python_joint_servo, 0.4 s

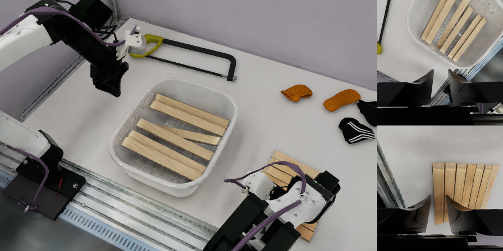R joints -21 58 24 -49 -33 -105, 165 -299 27, 27 49 -83, 96 -13 24, 38. L joints -21 68 76 -69 18 29, 220 184 240, 32 -45 -83, -81 -58 0, 40. Camera -300 -279 904, 56 28 -78, 44 -90 0
right.servo_j([-0.369, 1.017, 0.418, -0.861, -0.569, -1.838])
right.gripper.move(0.038)
left.servo_j([-0.365, 1.187, 1.335, -1.208, 0.315, 0.510])
left.gripper.move(0.040)

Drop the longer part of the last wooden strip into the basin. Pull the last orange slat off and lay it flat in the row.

right.servo_j([-0.363, 1.089, 0.661, -1.074, -0.557, -1.832])
right.gripper.move(0.054)
left.servo_j([-0.365, 1.184, 1.335, -1.208, 0.315, 0.510])
left.gripper.move(0.041)
